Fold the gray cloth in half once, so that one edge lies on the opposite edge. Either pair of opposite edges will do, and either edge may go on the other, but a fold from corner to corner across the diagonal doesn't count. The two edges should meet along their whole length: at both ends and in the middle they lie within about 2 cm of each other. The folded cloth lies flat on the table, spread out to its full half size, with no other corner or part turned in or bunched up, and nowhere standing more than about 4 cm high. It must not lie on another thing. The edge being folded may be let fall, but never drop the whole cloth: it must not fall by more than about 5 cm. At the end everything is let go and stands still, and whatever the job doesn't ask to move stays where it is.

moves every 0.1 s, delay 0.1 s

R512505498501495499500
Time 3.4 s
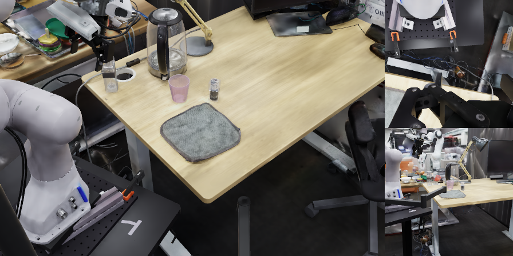C545 R421670477469595497420476556088e381596377

R525510497502489498500
R538517495503484497491
R545523495503481496491
R542523496502483497491
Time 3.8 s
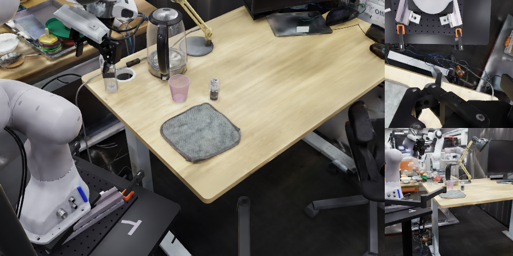C545 R427672476472596497415477547084e383595378

R541525496502482497494
R542525496502481496494
R538523497502482496494
R538525497502482496494
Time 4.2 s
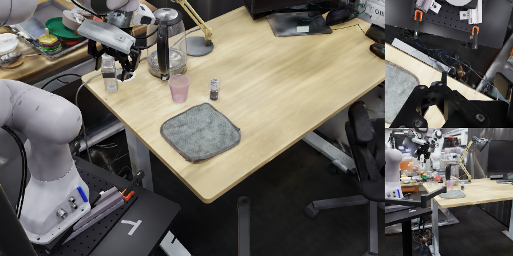C545 R438678474475597495408478533075e386592381

R538527496502481495495
R535526497502482496495
R535529497502481496494
R536531497502480496494
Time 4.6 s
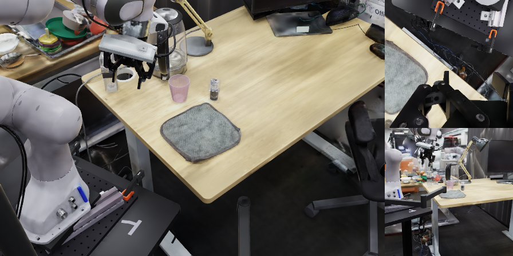C545 R449685473479598495403481516069e390589385

R533529497501482496495
R533532497501482496494
R533534497502481495495
R530532497502482496495
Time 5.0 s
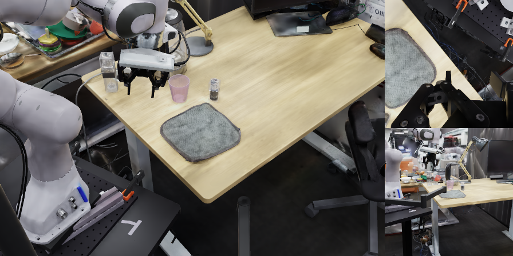C545 R458694472484598495401483498063e395586390

R530535497502481496494
R530537497502480495495
R527534498501482495494
R526537497501481496500
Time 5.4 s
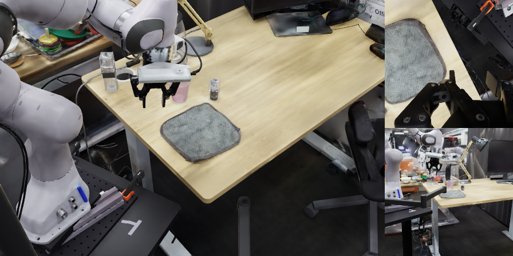C545 R467703471488599496403488480053e400584395

R525540497501480496500
R523538497501482496500
R522542497501482495500
R520543497501481495500
